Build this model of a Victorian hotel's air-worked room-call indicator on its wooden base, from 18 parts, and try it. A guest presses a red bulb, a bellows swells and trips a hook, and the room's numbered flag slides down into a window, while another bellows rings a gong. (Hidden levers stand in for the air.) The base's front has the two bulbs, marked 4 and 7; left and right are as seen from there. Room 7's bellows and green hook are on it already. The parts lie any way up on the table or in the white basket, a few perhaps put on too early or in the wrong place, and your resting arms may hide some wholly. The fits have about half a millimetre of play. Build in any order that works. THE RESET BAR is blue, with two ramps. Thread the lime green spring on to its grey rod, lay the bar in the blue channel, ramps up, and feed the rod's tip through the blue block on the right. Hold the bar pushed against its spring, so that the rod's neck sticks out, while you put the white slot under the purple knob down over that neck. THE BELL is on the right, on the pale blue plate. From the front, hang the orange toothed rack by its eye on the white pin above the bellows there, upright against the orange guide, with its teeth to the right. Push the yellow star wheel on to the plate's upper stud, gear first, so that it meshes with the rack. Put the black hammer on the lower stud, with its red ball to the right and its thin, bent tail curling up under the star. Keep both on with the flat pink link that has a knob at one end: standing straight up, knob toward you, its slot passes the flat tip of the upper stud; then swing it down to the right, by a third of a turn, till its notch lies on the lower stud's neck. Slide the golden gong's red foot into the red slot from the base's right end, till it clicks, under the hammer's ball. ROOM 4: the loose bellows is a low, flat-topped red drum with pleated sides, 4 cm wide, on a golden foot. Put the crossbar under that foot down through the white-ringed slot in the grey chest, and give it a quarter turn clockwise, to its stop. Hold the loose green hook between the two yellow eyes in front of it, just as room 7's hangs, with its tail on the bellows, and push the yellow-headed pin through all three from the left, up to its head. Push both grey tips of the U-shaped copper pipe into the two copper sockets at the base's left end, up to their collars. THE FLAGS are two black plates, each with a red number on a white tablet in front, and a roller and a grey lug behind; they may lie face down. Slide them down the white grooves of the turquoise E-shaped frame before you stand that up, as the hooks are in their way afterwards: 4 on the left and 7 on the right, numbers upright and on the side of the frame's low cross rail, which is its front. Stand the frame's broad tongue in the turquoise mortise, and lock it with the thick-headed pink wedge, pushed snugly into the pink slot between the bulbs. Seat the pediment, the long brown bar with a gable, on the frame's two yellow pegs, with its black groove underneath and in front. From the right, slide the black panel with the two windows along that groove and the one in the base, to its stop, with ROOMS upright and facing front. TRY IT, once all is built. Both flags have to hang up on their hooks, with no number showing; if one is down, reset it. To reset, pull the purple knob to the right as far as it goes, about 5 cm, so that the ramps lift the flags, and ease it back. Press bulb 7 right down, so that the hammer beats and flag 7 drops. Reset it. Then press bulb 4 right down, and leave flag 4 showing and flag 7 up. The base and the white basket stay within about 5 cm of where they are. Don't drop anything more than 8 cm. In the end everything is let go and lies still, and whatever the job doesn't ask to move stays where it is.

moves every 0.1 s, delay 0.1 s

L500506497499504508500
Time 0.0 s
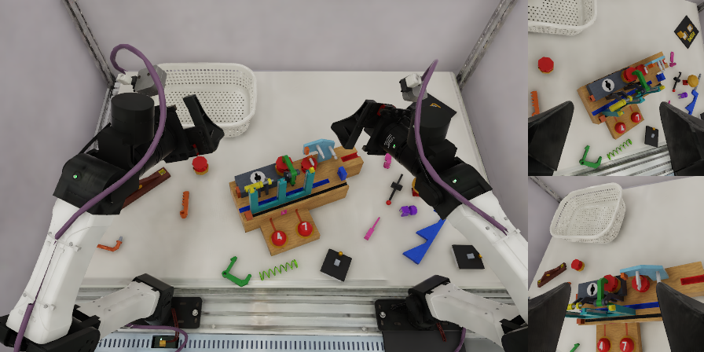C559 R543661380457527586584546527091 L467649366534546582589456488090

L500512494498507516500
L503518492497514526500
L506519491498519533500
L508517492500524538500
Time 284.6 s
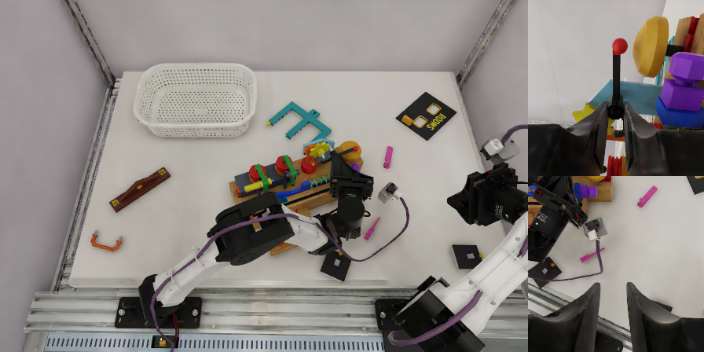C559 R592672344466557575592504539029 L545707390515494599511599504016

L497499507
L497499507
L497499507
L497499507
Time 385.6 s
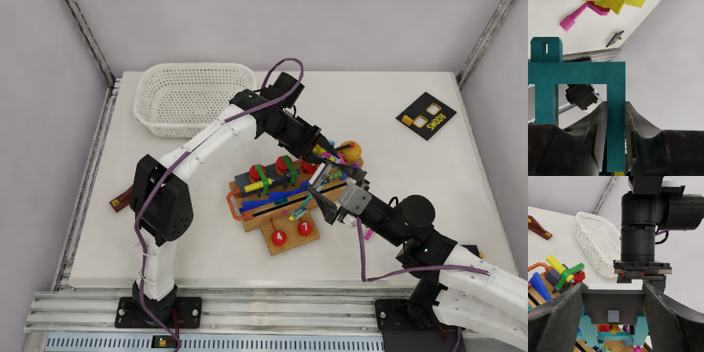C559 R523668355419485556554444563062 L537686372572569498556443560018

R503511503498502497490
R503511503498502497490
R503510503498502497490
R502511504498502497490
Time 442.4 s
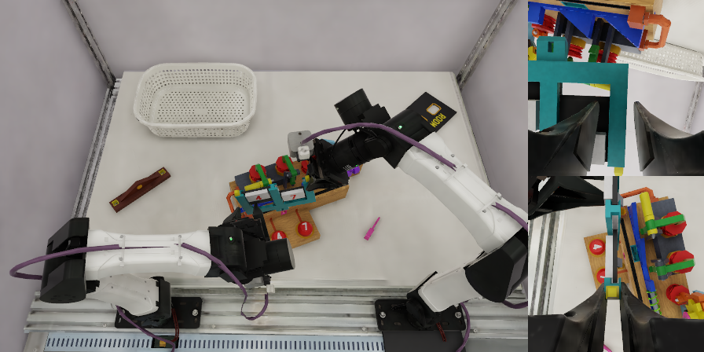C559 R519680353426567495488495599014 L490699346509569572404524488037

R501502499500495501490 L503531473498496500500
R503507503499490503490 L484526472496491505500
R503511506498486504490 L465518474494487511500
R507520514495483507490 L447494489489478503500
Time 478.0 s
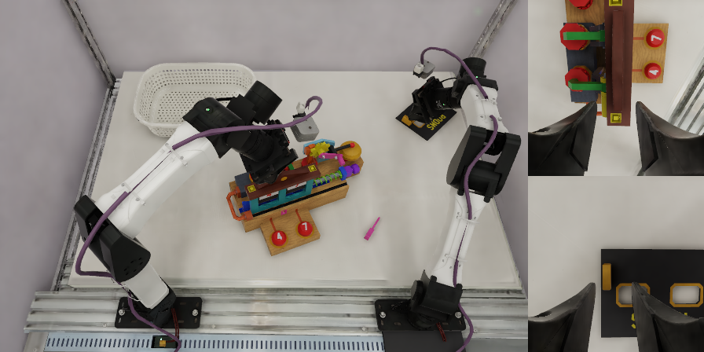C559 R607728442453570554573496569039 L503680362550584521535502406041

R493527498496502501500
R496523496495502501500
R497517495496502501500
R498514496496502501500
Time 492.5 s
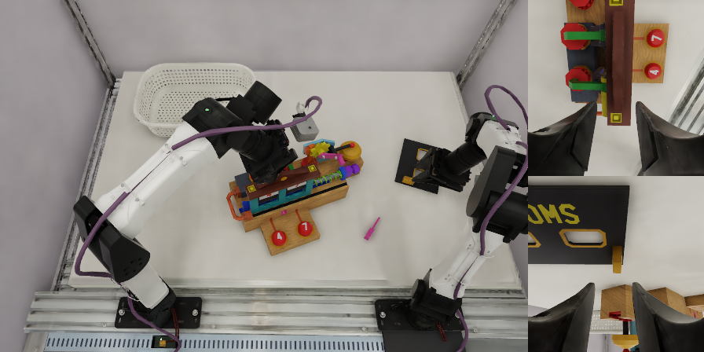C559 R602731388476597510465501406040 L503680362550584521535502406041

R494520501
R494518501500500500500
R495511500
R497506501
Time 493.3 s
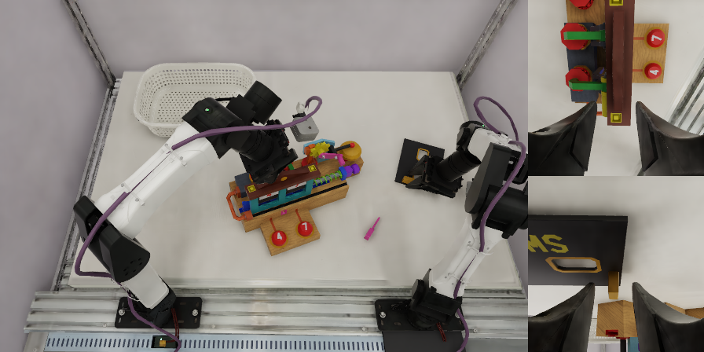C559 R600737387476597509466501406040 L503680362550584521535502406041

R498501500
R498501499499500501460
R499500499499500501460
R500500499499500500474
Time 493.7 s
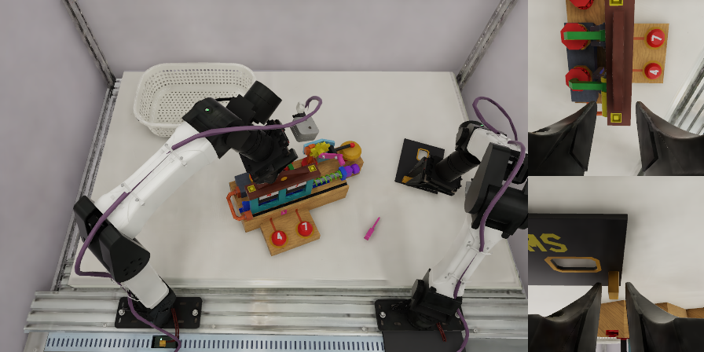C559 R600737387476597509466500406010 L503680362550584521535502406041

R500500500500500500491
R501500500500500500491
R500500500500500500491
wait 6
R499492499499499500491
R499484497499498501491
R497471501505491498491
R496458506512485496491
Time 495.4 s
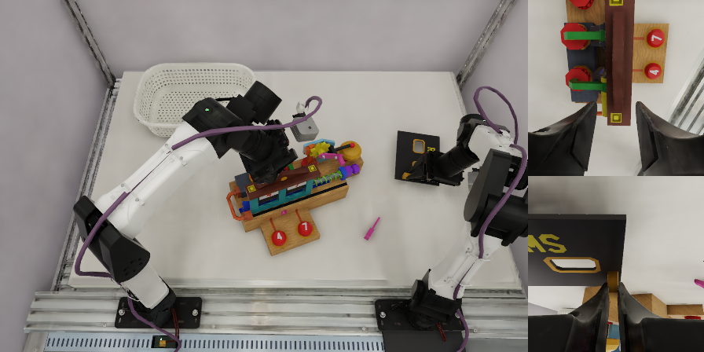C559 R596726388479596520489518402010 L503680362550584521535502406041

R484470503536460483491
R484474504537460482491
R485472507539459480491
R486469509541459479491
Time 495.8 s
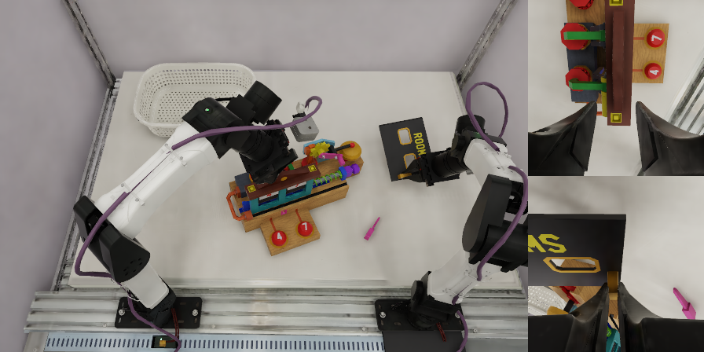C559 R591723384482591537527541413010 L503680362550584521535502406041

R487466510542460478491
R488465510543461477491
R490465508543462475491
R490464508544463474491
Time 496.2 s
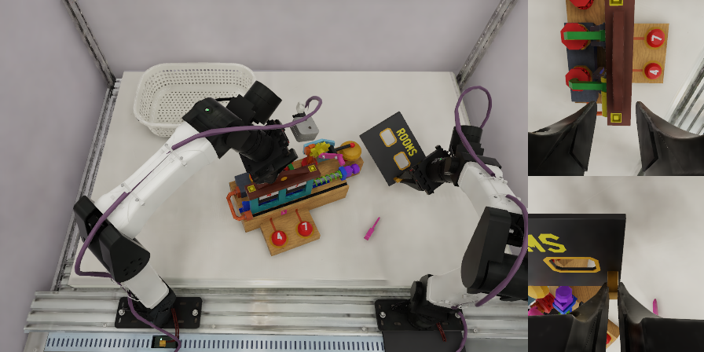C559 R587719381481580557561555443010 L503680362550584521535502406041

R492462508544464472491
R492461508545465471491
R493460508546466470491
R493460508546467468491
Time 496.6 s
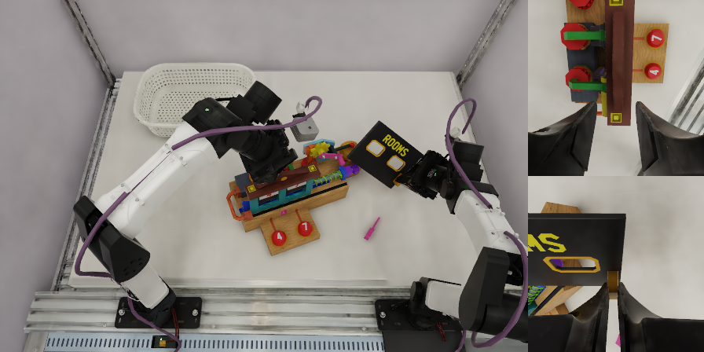C559 R584715378478564573585550482010 L503680362550584521535502406041

R493461509546470467491
R493461510546473466491
R490465512543478469491
R488466514540483473491
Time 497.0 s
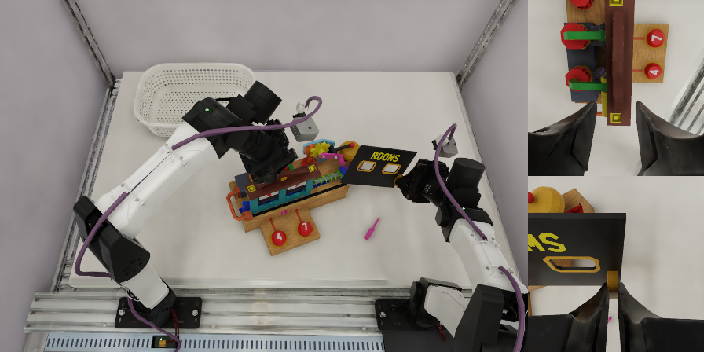C559 R582713376473546585595525516010 L503680362550584521535502406041

R483471517534488479491
R482475519529492484491
R478481518522494490491
R477487516517496494491
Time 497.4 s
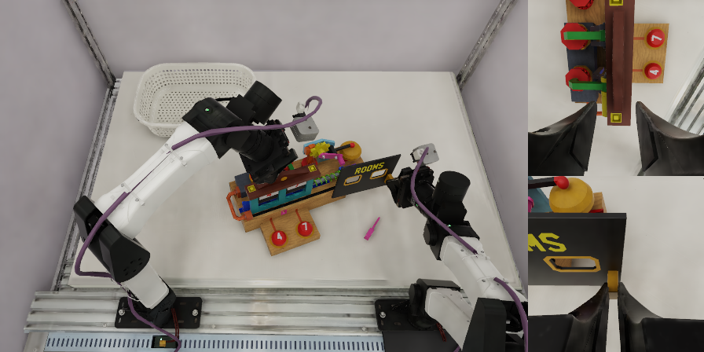C559 R574714377466535587594508533010 L503680362550584521535502406041

R485486513514498496491
R495481512513500497491
R503475513514502498491
R504474513513502499491
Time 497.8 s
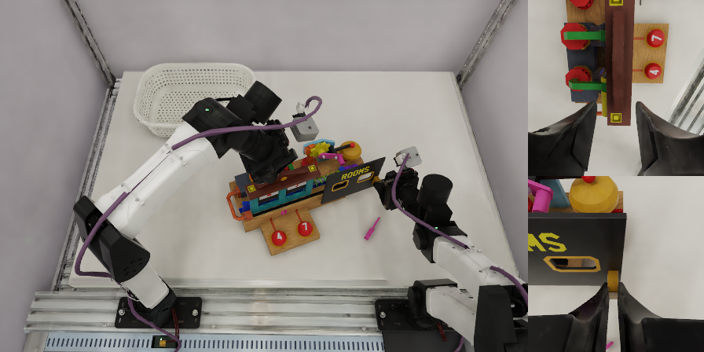C559 R570716378465535587593505536010 L503680362550584521535502406041

R503476511512501499491
R503477510511501499491
R502480509510501499491
R501483507508500499491
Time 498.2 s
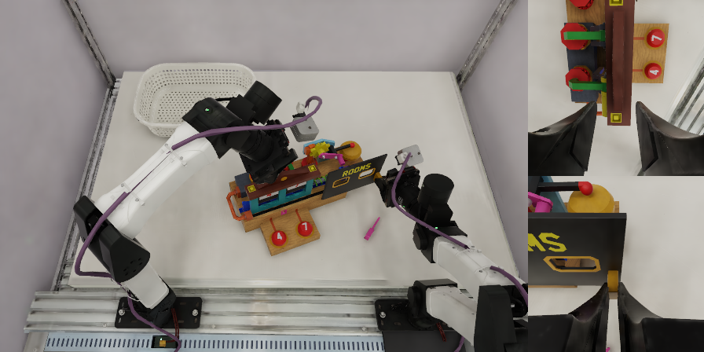C559 R570714379466531589593503535010 L503680362550584521535502406041

R501486505506500499491
R500490503504500500491
R500494501
R500497501
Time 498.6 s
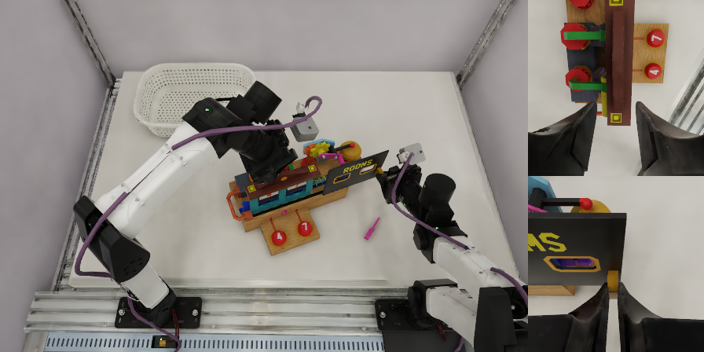C559 R570710381466526590594500535010 L503680362550584521535502406041

hold
hold
hold
R497501505501501500491
R494501510503502500491
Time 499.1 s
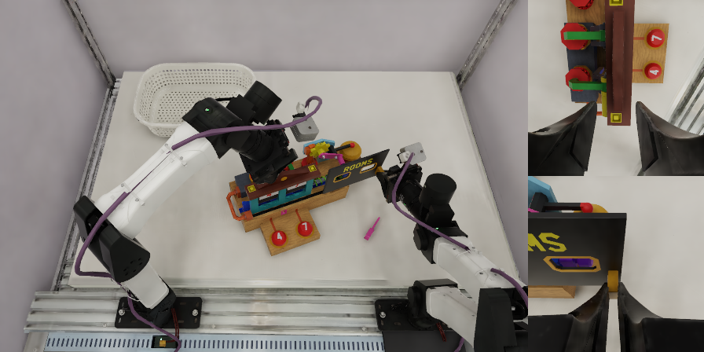C559 R570710381466525591594500535010 L503680362550584521535502406041

R492506508502501500491
R491511504499500500491
R495508501
R497507499
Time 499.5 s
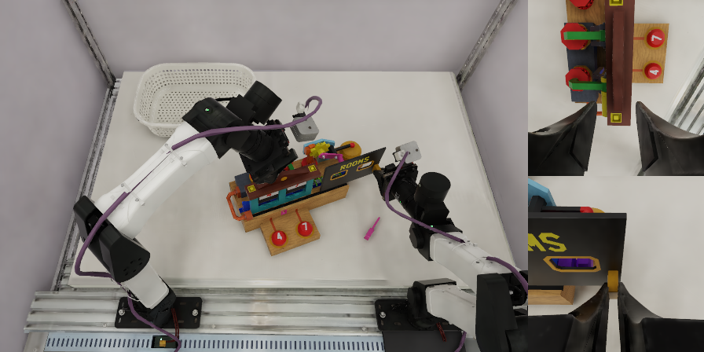C559 R569711383467524591594498535010 L503680362550584521535502406041

R498507498
R498508497
R498509497
R497509497
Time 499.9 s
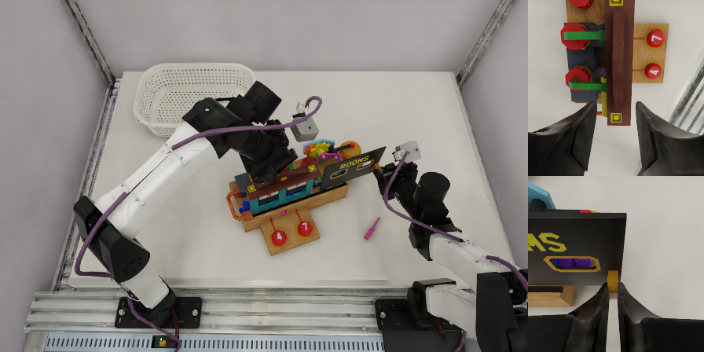C559 R569711383467523591594498534010 L503680362550584521535502406041

R498509497
R498507497
R500503499
hold
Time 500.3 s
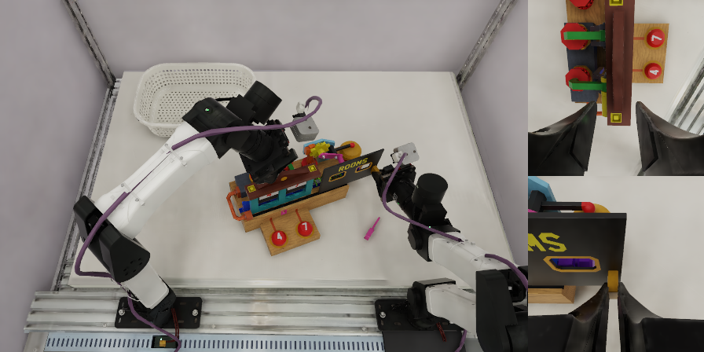C559 R568713383467525591594499535010 L503680362550584521535502406041

hold
hold
R499500500
hold
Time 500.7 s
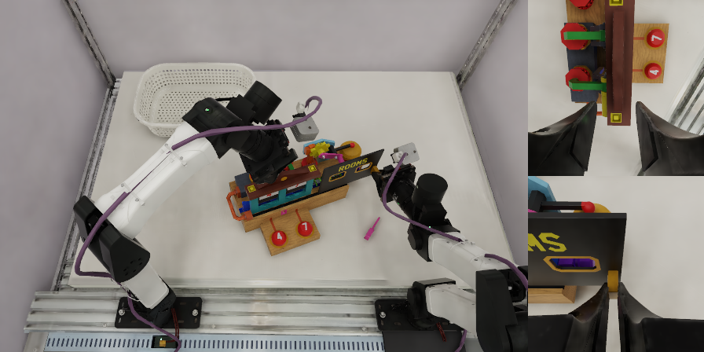C559 R568713383467525591594499534010 L503680362550584521535502406041

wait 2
R499499500
R499499500501500500491
R499500500
R500502501
R500504500
R500504500
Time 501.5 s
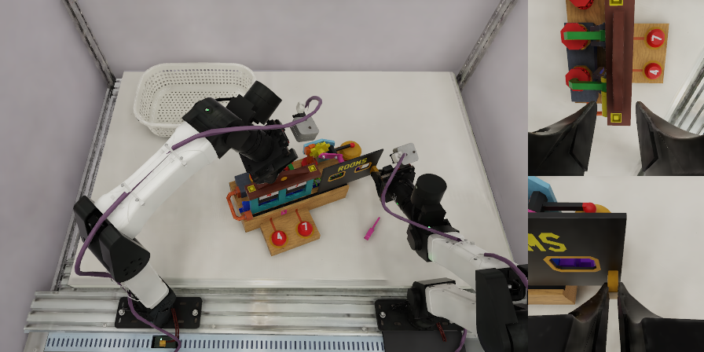C559 R568713383467525591594499535010 L503680362550584521535502406041

R500503499
R500502500
hold
hold
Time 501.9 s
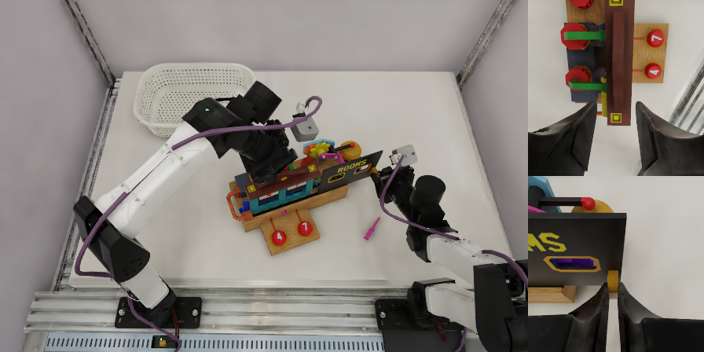C559 R568715383467525591594499534010 L503680362550584521535502406041

hold
hold
hold
hold
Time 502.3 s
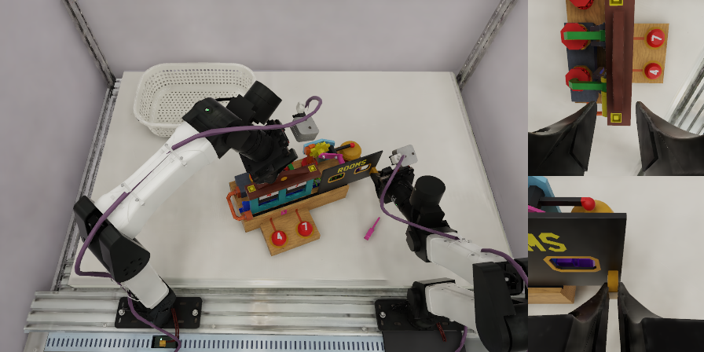C559 R568714383467525591594499534010 L503680362550584521535502406041

R499502499
R497503498
R498503499
R498502499
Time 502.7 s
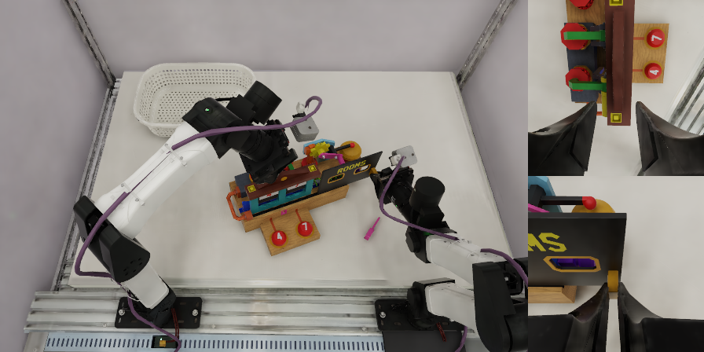C559 R567715382466524591594499535010 L503680362550584521535502406041

R500502500
R501502500
R501502500
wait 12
R499501499
R498501499
R498501499
R498501499
R497501498
R500500500
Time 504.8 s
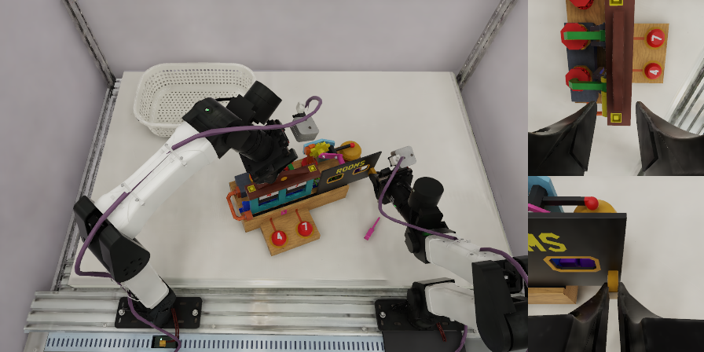C559 R567715382467524591594499534010 L503680362550584521535502406041

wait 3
R501501499
R503502499500500501491
R502502499
R501502498
R501502498
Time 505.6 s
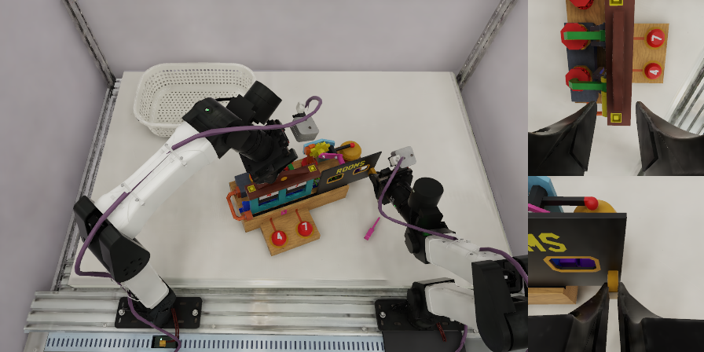C559 R567715382467523591594499534010 L503680362550584521535502406041

R501502499
R501502499
R501502499
R501502499
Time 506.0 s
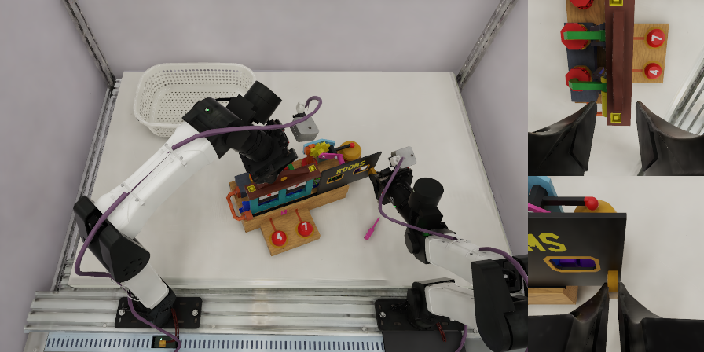C559 R567715382466523591594499535010 L503680362550584521535502406041

R500501499
R500501499
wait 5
R499501499
R497501498
R497501498500499500491
R496501497
R496501497
R494501497
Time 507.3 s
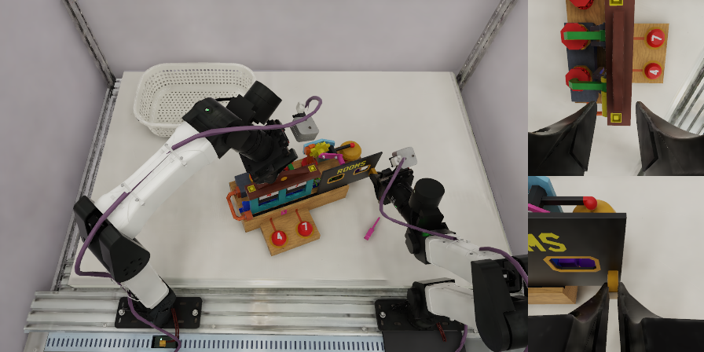C559 R568715382467523591594500534010 L503680362550584521535502406041

R492501496
R491501496
R489501495
R488501495
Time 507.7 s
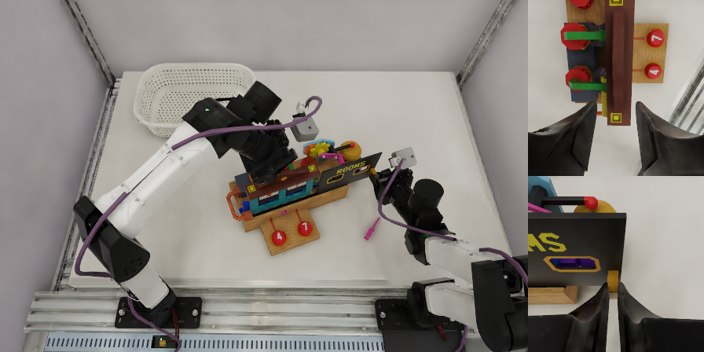C559 R567715382467523592594499534010 L503680362550584521535502406041

R488501494
R488501495
R488501494
R488501495
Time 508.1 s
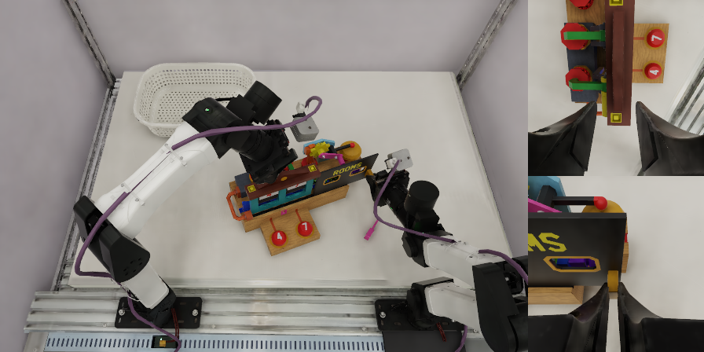C559 R564715381467523592594499534010 L503680362550584521535502406041

R489501495
R489501495
R489501495
R488502494
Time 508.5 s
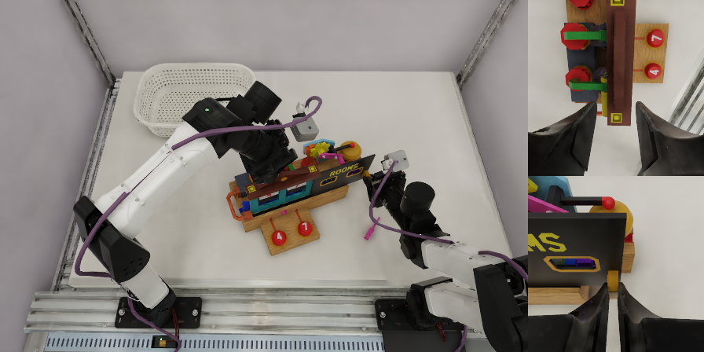C559 R563715380468522592594499533010 L503680362550584521535502406041

R500500500500500500491
R500500500
hold
R497500499
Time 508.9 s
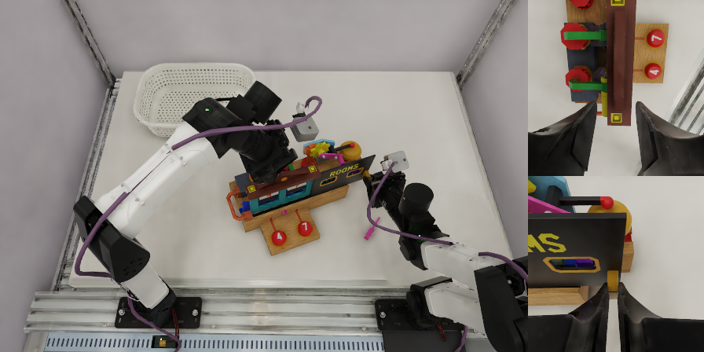C559 R563715380469522592595499532010 L503680362550584521535502406041

R497500499
R500501500499498500491
R502503501497497499491
R505503502496496499491
R506503503496497498491
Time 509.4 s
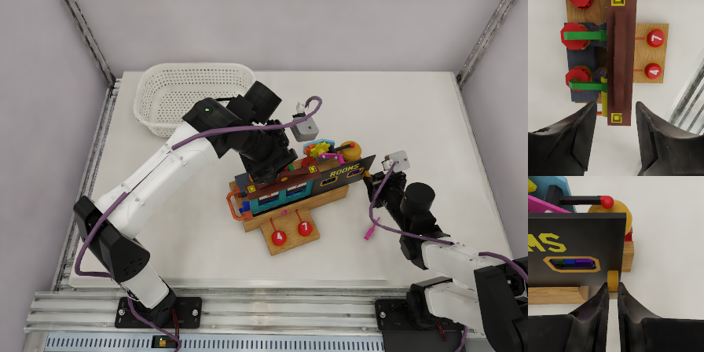C559 R563715380467523591594500534010 L503680362550584521535502406041

R508501505496498498491
R509500507496499497491
R508500506497500497491
R505500505498500497491
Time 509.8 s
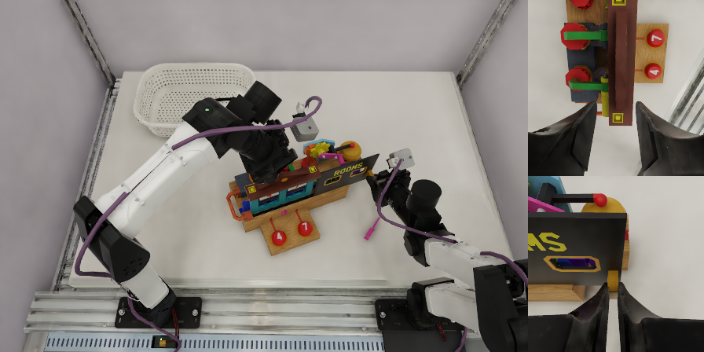C559 R566715381465525591594502535010 L503680362550584521535502406041

R502500504499499497491
R502499504499500497491
R503499504499500497491
R502499504499500497491
R502499504499500497491
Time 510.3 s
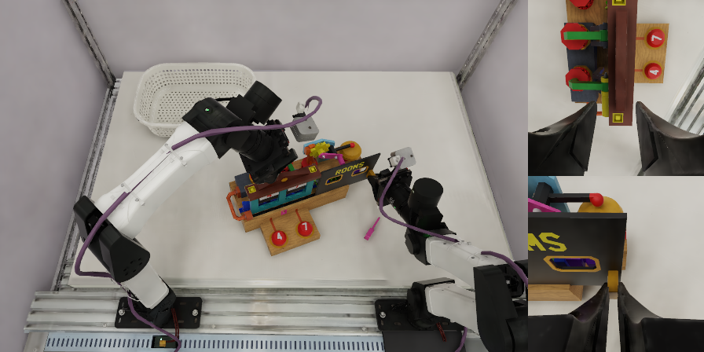C559 R566715381465526590593502536010 L503680362550584521535502406041

R502499503
R501500502
R501500502
hold
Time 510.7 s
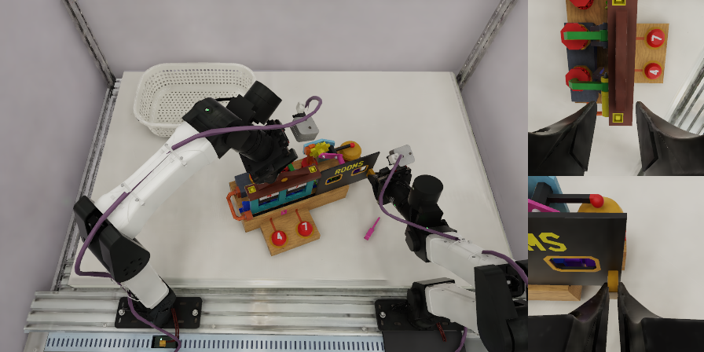C559 R566715382465527590593500536010 L503680362550584521535502406041

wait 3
R500500500
R498500500499500500491
R497500499
R497500499
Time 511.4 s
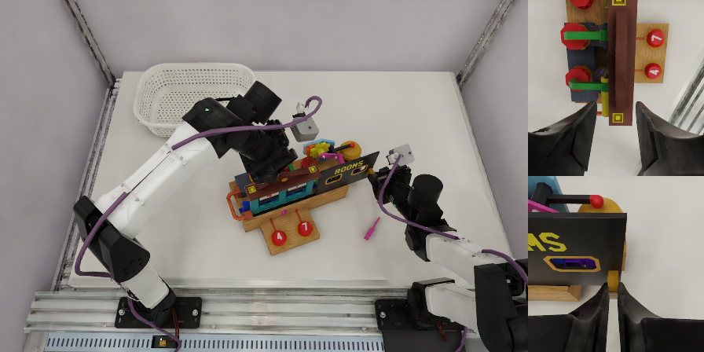C559 R566715382465527590593500537010 L503680362550584521535502406041

R497500499
R497500499
R495500498
R493500497
R491500496
